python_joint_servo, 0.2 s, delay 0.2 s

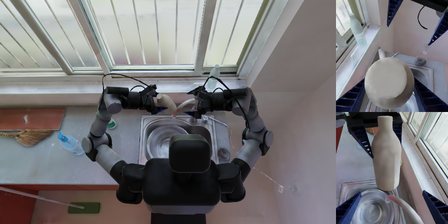R joints -68 -56 1 -112 -102 85 -106, 382 -43 673, 26 84 -48, 96 -19 18, 102. L joints -59 61 0 -106 109 81 108, 396 74 660, 24 -86 -45, -96 -26 -1, 73. Camera -132 39 1575, 45 2 -89, 0 -100 -2
right.servo_j([-1.182, -0.969, 0.021, -1.951, -1.781, 1.492, -1.845])
right.gripper.move(0.102)
left.servo_j([-1.033, 1.066, -0.002, -1.852, 1.898, 1.406, 1.886])
left.gripper.move(0.073)

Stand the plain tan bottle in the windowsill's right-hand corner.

right.gripper.move(0.103)
left.servo_j([-1.208, 1.016, -0.092, -1.783, 1.877, 1.417, 1.877])
left.gripper.move(0.032)
